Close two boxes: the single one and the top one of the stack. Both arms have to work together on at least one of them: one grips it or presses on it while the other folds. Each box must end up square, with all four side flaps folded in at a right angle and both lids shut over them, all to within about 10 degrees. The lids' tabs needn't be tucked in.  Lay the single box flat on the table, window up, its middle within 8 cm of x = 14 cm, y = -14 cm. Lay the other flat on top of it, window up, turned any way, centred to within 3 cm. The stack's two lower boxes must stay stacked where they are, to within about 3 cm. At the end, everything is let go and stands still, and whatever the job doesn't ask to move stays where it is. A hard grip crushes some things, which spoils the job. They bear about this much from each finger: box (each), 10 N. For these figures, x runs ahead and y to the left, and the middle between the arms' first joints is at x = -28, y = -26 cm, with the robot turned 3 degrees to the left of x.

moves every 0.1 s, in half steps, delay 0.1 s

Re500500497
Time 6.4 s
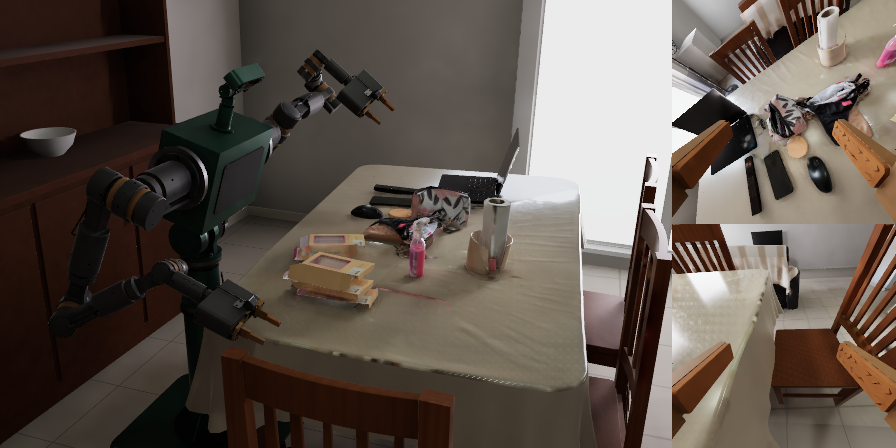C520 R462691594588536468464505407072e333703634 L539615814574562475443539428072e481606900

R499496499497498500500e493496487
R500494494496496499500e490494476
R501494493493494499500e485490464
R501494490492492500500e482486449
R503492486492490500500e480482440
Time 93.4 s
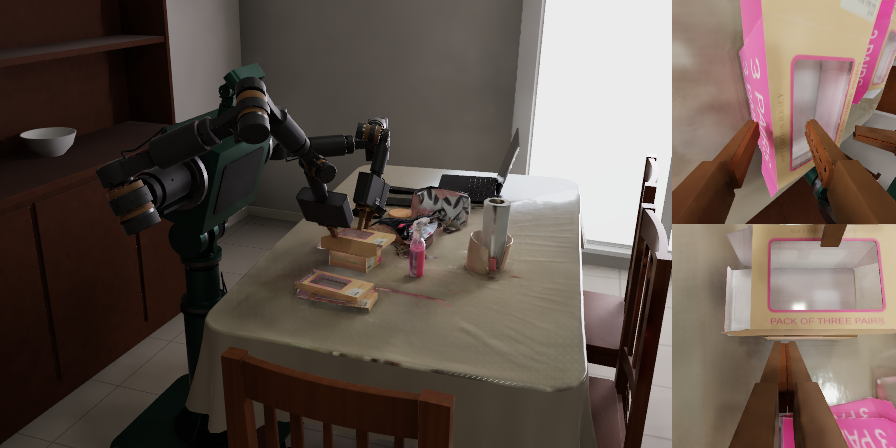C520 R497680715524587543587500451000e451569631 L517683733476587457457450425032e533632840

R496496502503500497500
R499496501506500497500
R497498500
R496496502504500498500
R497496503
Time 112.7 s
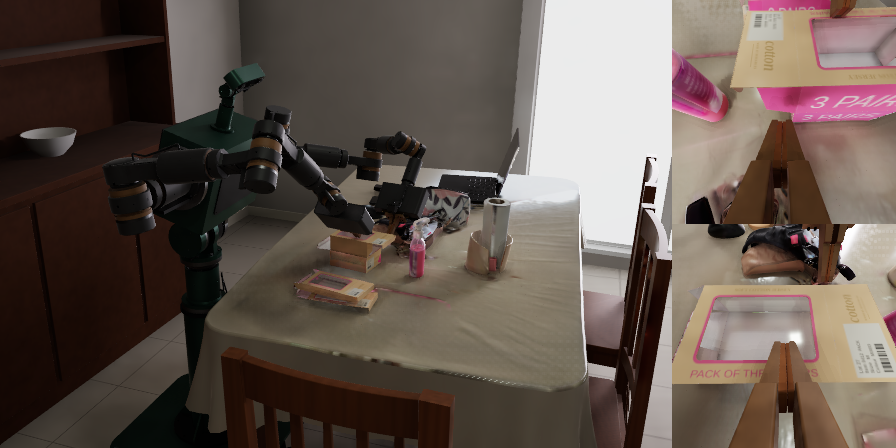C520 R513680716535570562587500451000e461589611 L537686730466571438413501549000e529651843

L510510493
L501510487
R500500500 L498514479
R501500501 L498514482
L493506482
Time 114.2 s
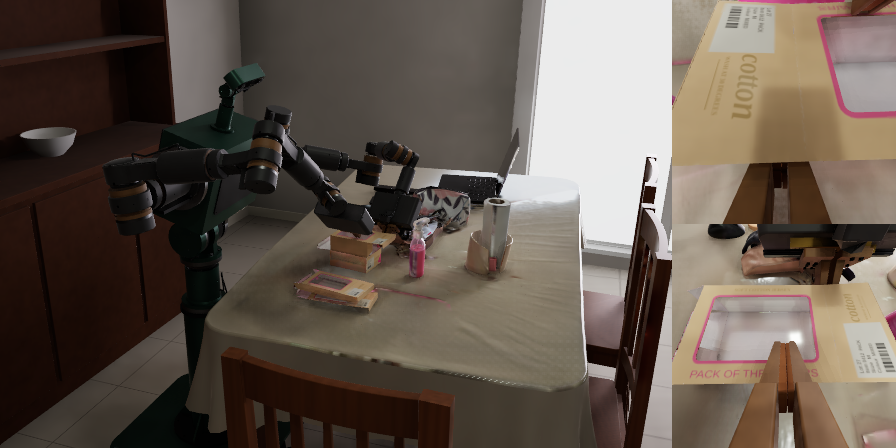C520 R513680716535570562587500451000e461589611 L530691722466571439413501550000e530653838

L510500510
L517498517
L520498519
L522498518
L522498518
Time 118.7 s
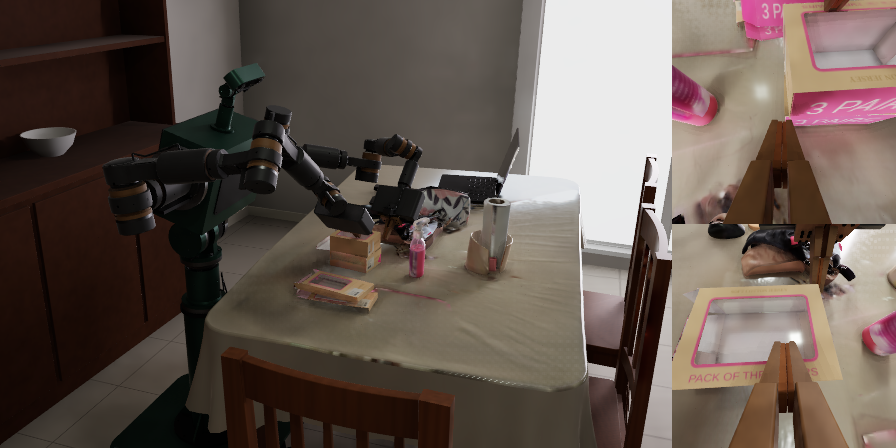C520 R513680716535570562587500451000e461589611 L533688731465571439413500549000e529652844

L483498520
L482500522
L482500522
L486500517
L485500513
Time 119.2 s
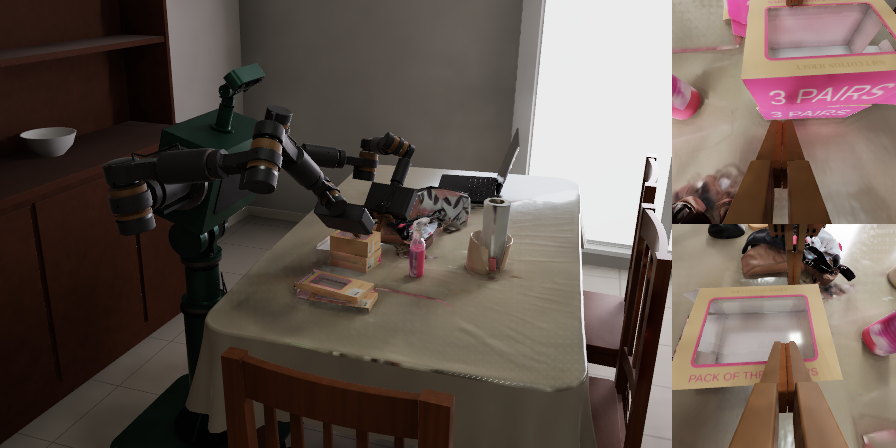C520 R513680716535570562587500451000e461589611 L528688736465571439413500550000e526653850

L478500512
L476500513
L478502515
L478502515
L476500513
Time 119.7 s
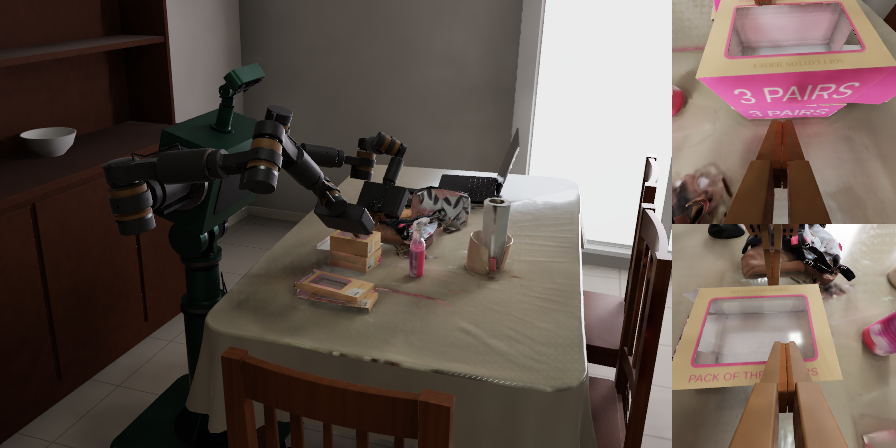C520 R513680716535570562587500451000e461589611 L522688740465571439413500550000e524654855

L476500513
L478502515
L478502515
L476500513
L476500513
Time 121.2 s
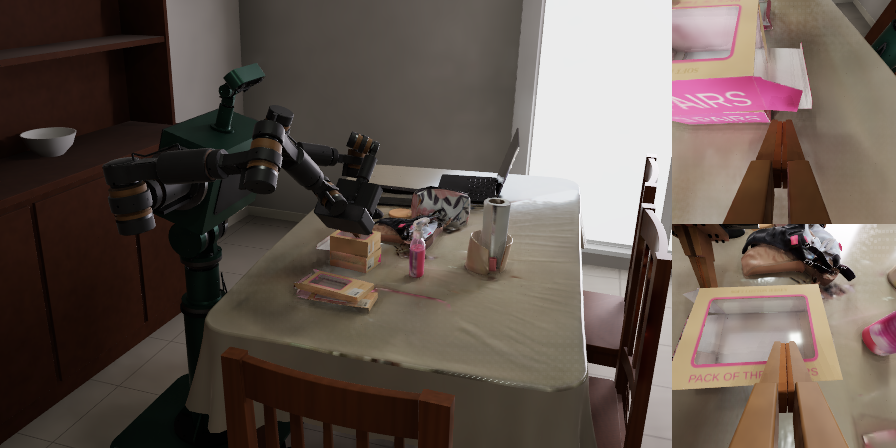C520 R513680716535570562587500451000e461589611 L502688748465571439413500549000e517655866

L490502493
L490500485
L491500483
L493500485
L494500486
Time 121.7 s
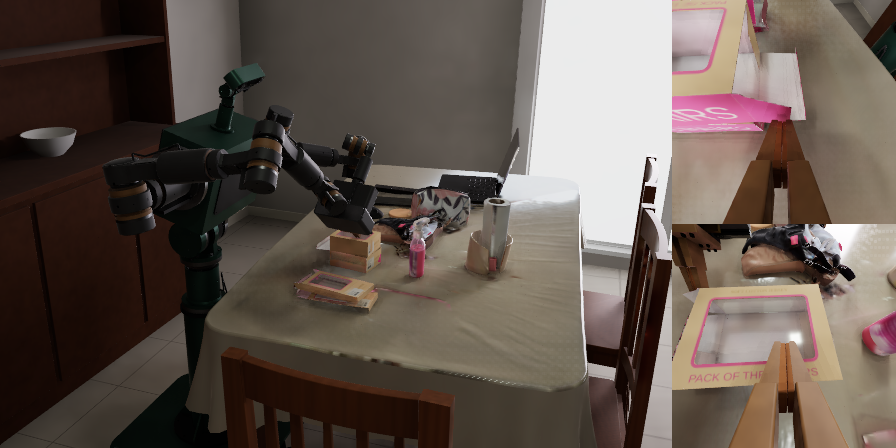C520 R513680716535570562587500451000e461589611 L499689746466571439413500549000e517656865

L496500493
L500500492
L503500489
L501498490
L503498491
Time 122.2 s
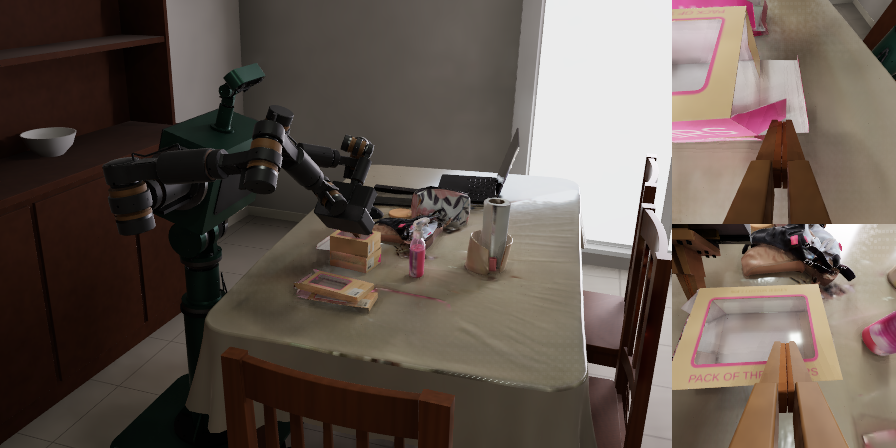C520 R513680716535570562587500451000e461589611 L498689743465571439413500549000e519656862

L504500490
L503500491
L501500493
L503500494
L503500494
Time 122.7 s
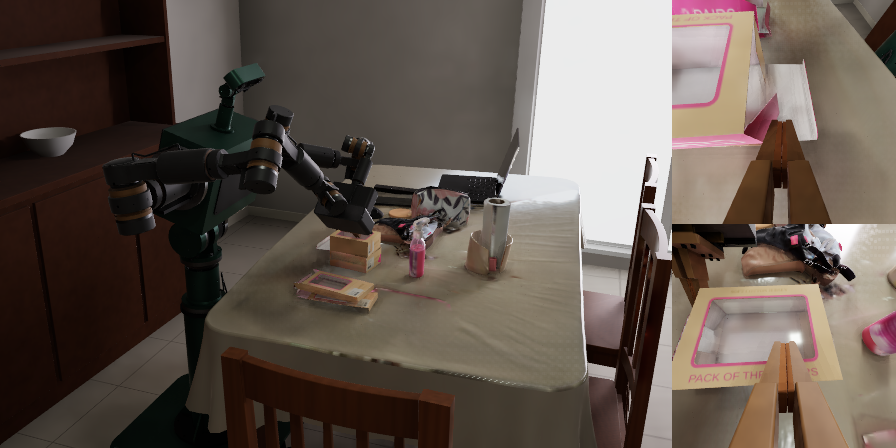C520 R513680716535570562587500451000e461589611 L499689741465571439413500549000e520656860

L503500494
L501500496
L501498496
L501500496
L501500496
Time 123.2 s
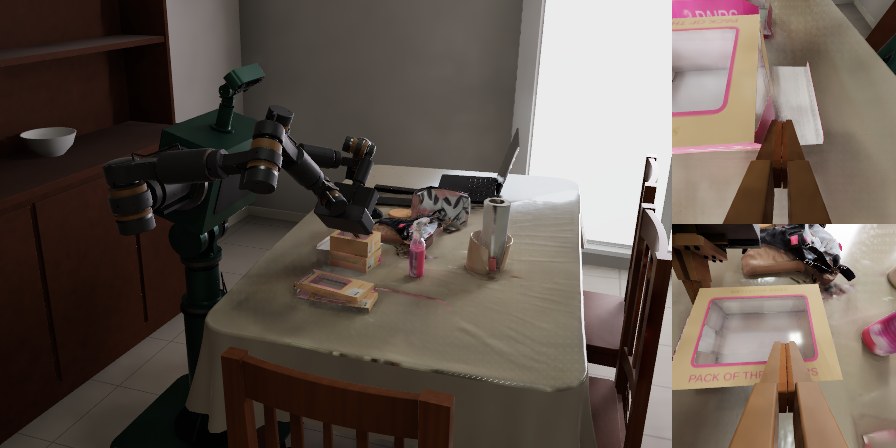C520 R513680716535570562587500451000e461589611 L499689740465571439413500549000e521656859

L501500496
L503500497
L504500498
L507500498
L504498498
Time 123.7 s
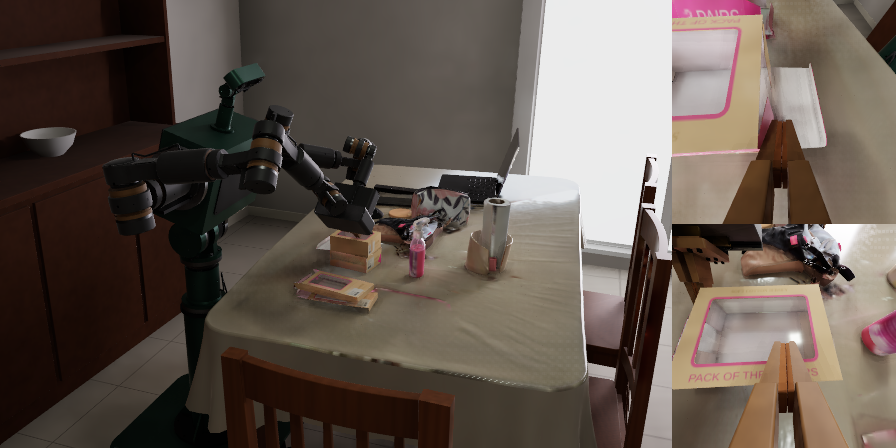C520 R514680716535570562587500451000e461589611 L500689739465571439413500549000e521656858

L503498500
L504500501
hold
hold
hold
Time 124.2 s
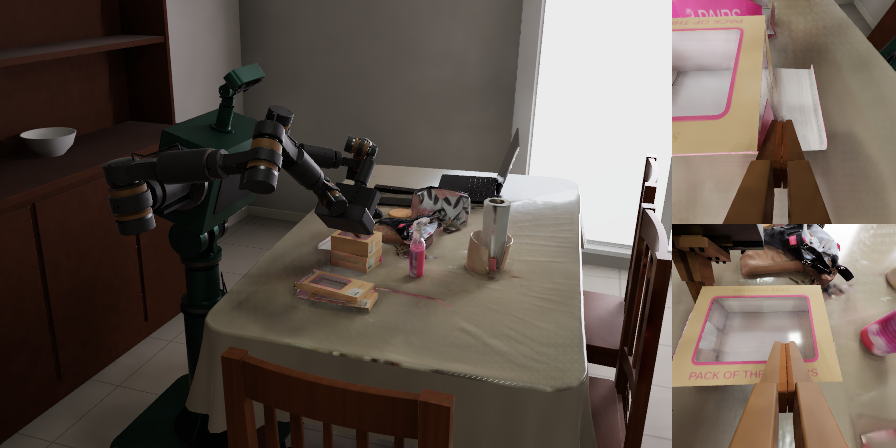C520 R514680716536570562587500451000e461589611 L501689739465571439413500549000e521656858

hold
L501498499500488500500
L501498499500476500500
L499502513500488500500
L501506525500502500500
L502506527
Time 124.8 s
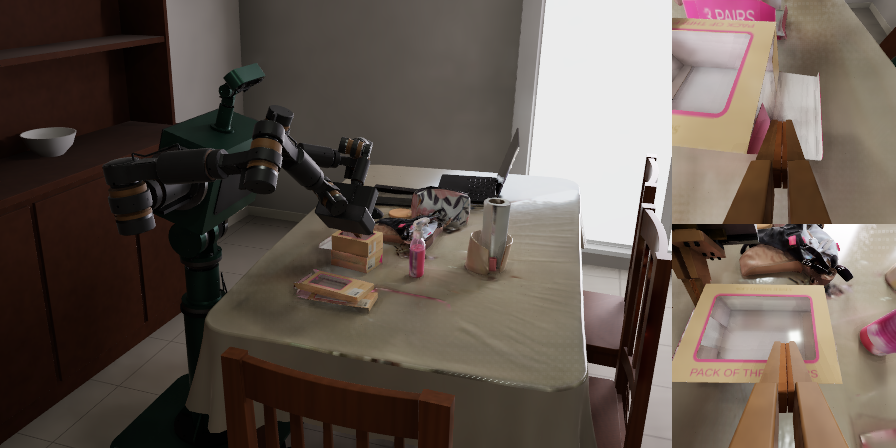C520 R514680716536570562587500451000e461589611 L501689740471571435409501541000e519656861

L501506528500504500500
L502506527
L502506527500502500500
L500504517
L497512506500502500500
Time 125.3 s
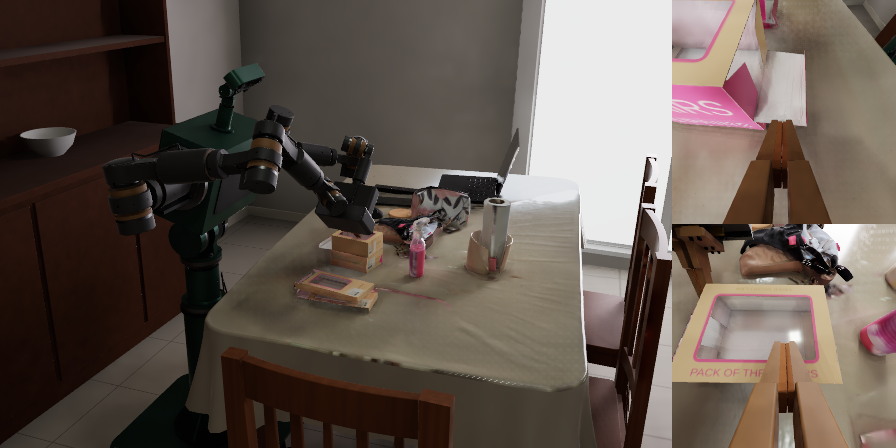C520 R514680716536570562587500451000e461589611 L501690747469571436410501544000e516656867

L493524502
L490528502501502501500
L490526502501504501500
L490526502
L489526500500502500500
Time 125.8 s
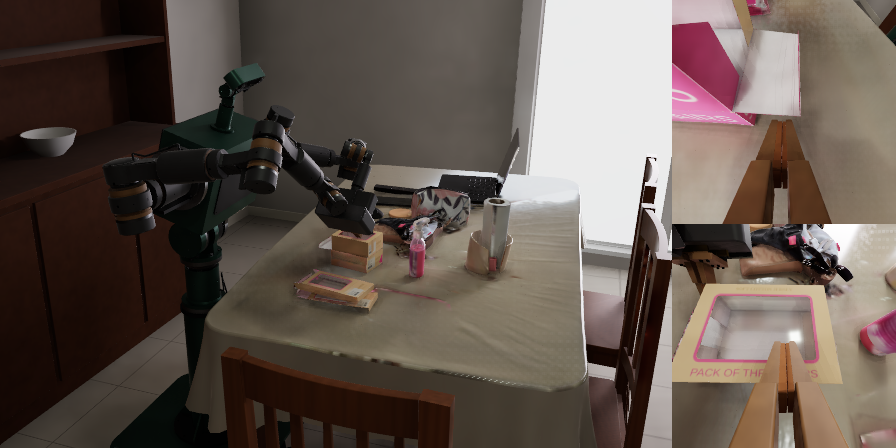C520 R514680716536570562587500451000e461589611 L500696748468571437411500546000e514658868

L490518502
L490508490
L487504479
L483502478
L484500479
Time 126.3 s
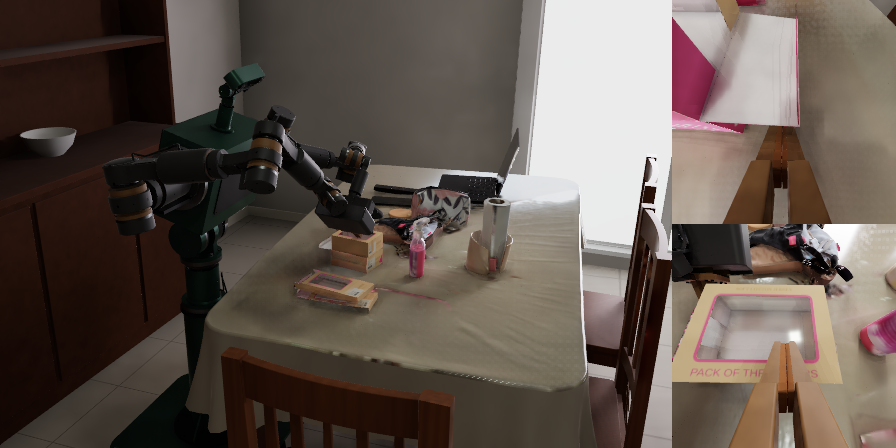C520 R514680716536570562587500451000e461589611 L497700746468571438411500546000e514660866

L491500486
L500488492
L505478491
L505474489
L505474489
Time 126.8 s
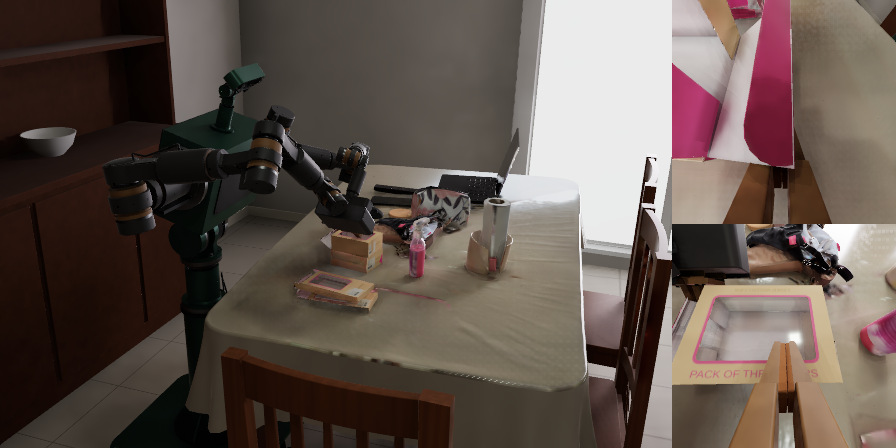C520 R514680716536570562587500451000e461589611 L496697742467571438412500547000e517660863

L504482493
L508484491
L514482488
L518480487
L518480487
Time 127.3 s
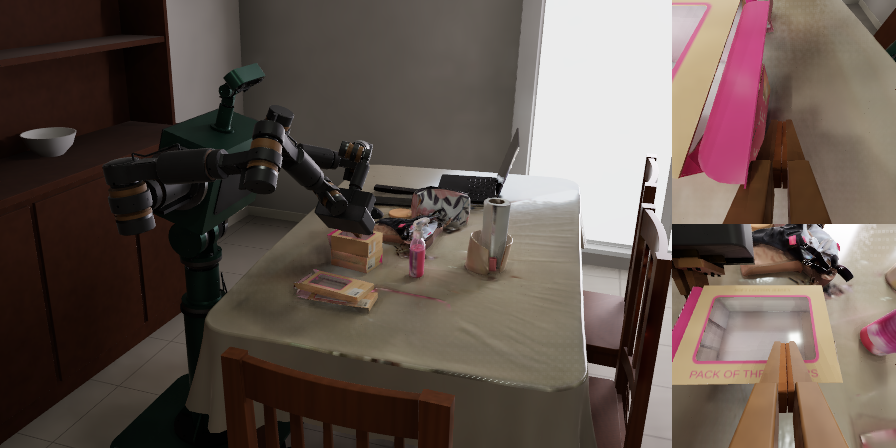C520 R514680716536570562587500451000e461589611 L498692739467571438411500547000e520658859

L508490491
L501492499
L501488501
L503492500
hold
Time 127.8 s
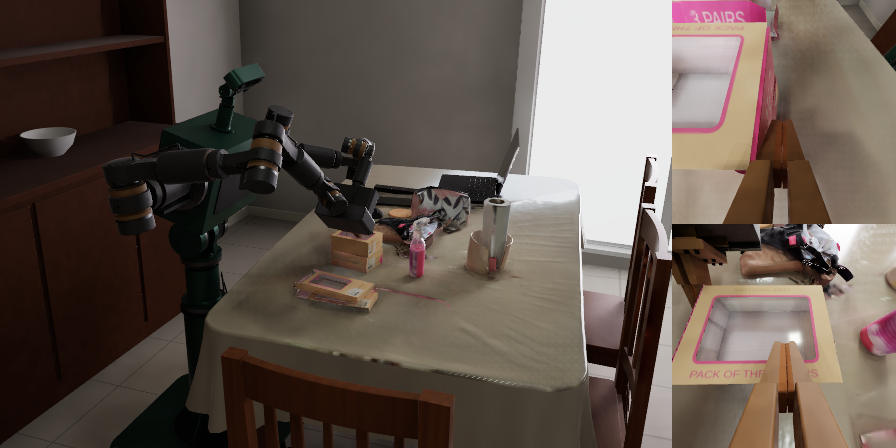C520 R514680716536570562587500451000e461589611 L500689738467571438412500547000e522656858

hold
hold
R499496501 L497490509
R500492500 L495482517
R500492500 L496482516
R503488491500500500530 L502480513
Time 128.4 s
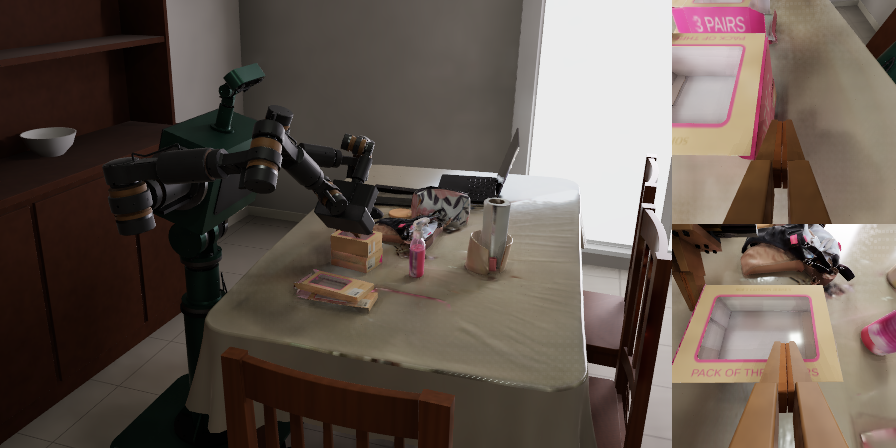C520 R513680716535570562587500451000e461588611 L499686740467571438412500547000e521655859

R504486482500500500530 L507478513
R505486480500500500523 L509476511
R504486482500500500511 L509476511
R504486482 L507478510
R505486483 L507480510
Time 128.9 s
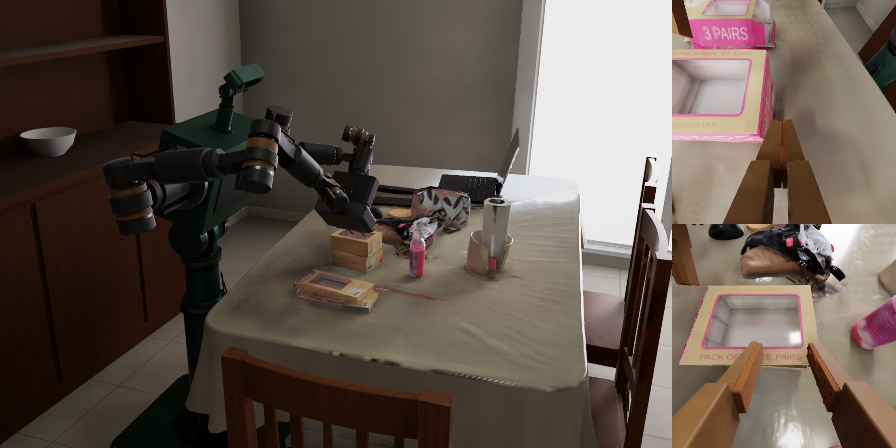C520 R514677712535570562587500451030e459587607 L500680743467571438412500547000e521652861

R508484483500500500530 L509480508500502500540
R510482481500500500530 L510482507500500500540
R510480481501502499521 L511482505499500499540
R510480481501502499509 L511482508499500499531
R511480480 L511480508500500500519
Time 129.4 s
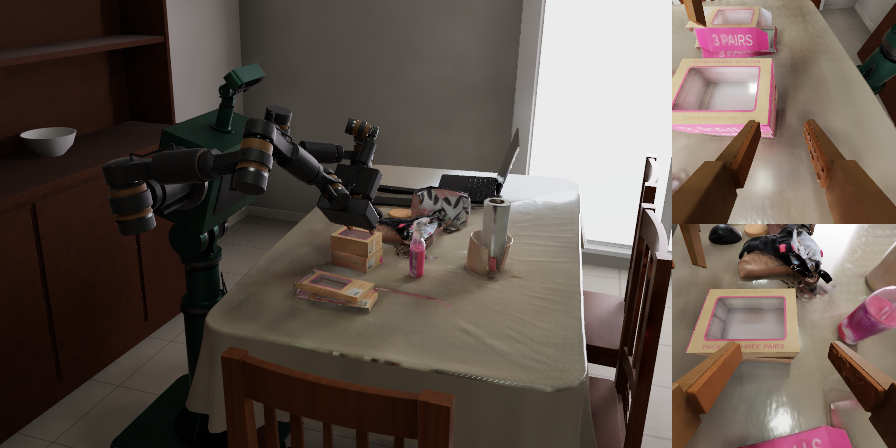C520 R515673707535570562587500451059e457586602 L503676745466571438412500548030e521650862

R511480480 L513480507500500500508
R510480481 L511482505
R507488490 L506490503
R503496497
hold
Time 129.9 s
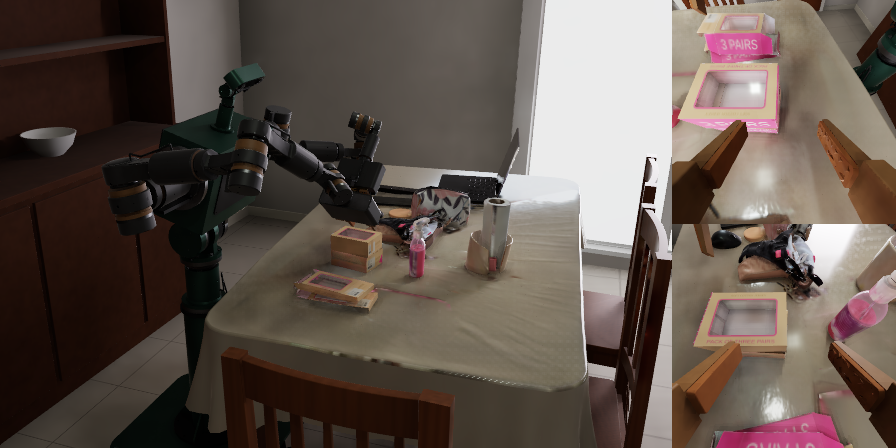C520 R517669703535570562587500451059e455585598 L505671747467571438412500547050e522648863

hold
hold
hold
hold
hold
